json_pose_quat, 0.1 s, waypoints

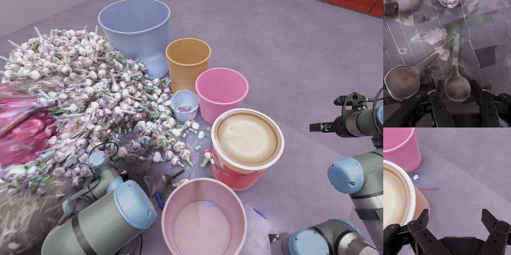R 375 -440 436, 50 0 -87, 2 -100 1, 87. L 273 442 19, 0 1 -100, 66 -75 0, 50. Camera -84 38 1083, 57 3 -82, 4 -100 -1
{"right": {"position": [0.375, -0.440, 0.436], "rotation": [0.002, 0.966, 0.009, 0.258], "gripper": 0.087}, "left": {"position": [0.273, 0.442, 0.019], "rotation": [0.003, -0.936, -0.351, -0.001], "gripper": 0.050}}

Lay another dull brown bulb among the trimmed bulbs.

{"left": {"position": [0.273, 0.442, 0.023], "rotation": [0.002, -0.936, -0.352, -0.001], "gripper": 0.033}}
